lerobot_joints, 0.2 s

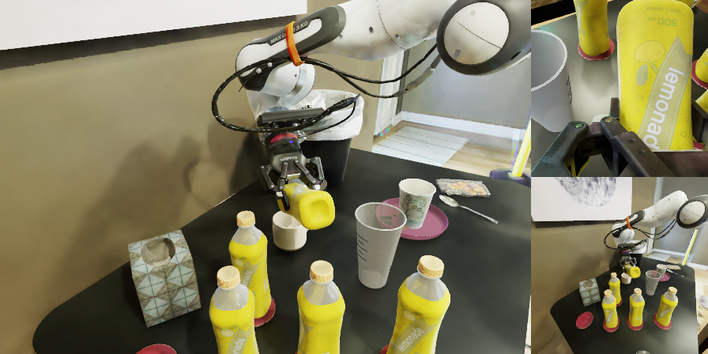R joints -4 62 1 -55 24 69 26, 573 89 190, -68 42 -59, 51 86 2, 61. Camera 219 573 564, 61 -65 -46, -75 -66 -5
{"j1.pos": -3.7, "j2.pos": 62.4, "j3.pos": 1.3, "j4.pos": -54.7, "j5.pos": 23.5, "j6.pos": 69.2, "j7.pos": 26.1, "grip.pos": 69}

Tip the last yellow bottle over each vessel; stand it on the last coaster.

{"j1.pos": 1.1, "j2.pos": 37.6, "j3.pos": -2.5, "j4.pos": -82.6, "j5.pos": 18.4, "j6.pos": 89.7, "j7.pos": 21.2, "grip.pos": 24}
